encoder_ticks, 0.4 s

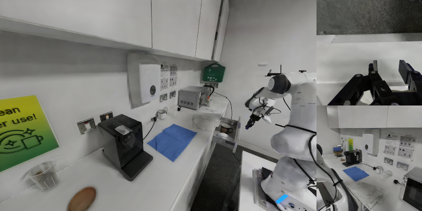R joints -64 24 -14 -118 32 140 -101, 159 -577 -44, 24 0 -97, -1 100 0, 40. Camera 292 705 544, 61 -71 -36, -76 -65 0
1317,2322,1889,701,2407,3645,894,40

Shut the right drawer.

1314,2358,1929,685,2449,3699,872,40
